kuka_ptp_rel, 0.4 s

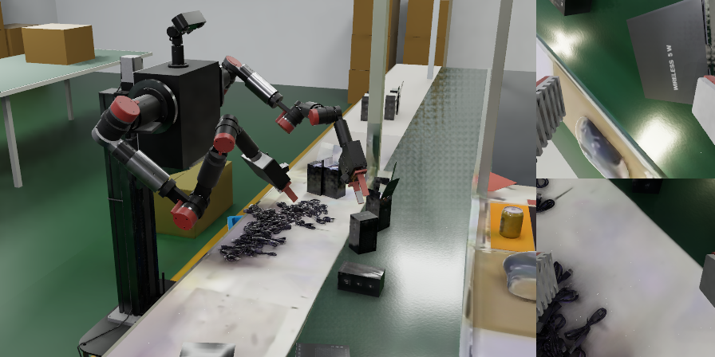R joints 139 -99 -76 -105 18 127 -40, 437 -192 218, 41 46 -79, 74 -67 0, 69. L joints -147 -99 151 -59 -39 55 94, 628 -17 169, 44 -53 -73, -31 67 -67, 62. Camera 943 -1741 856, -32 88 -34, 94 34 0

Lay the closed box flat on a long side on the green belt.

R: GRIP(69.8)
L: PTP_REL {A1 0.06, A2 -0.24, A3 -0.70, A4 2.00, A5 -1.54, A6 -1.78, A7 43.35}
L: GRIP(68.1)
